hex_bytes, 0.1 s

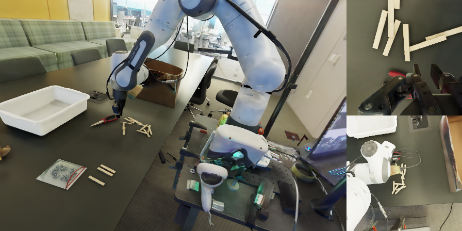R -221 528 818, -2 100 1, -14 0 -99, 21. Camera 599, 8 51 86, 99 -16 0

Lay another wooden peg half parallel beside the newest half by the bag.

7F97C18198038057ECBFD
